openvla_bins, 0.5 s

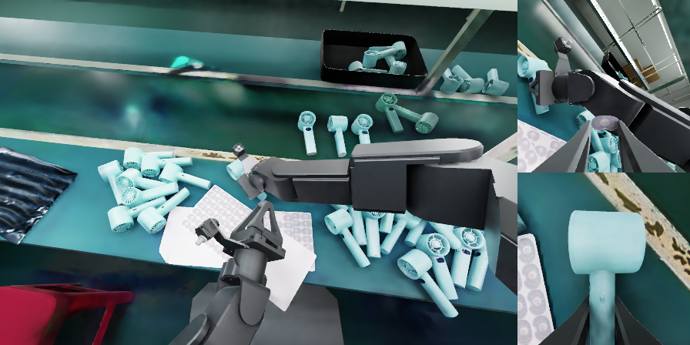R -26 29 685, -30 16 94, 75 -57 34, 22. L 9 73 446, 24 -74 63, 61 -39 -69, 27. Base. Camera 636, 0 -50 -87

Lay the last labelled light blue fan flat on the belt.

132 108 91 109 118 150 0 128 128 128 128 128 128 60 128 128 128
